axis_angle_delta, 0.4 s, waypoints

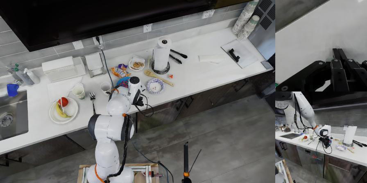R 567 -133 13, 0 0 -100, 22 98 0, 5. Camera -52 -147 1360, 47 -1 -88, -1 -100 0

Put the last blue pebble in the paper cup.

position: -0.3 3.6 10.5; rotation: -0.46 0.34 0.82 0.7; gripper: 0.0
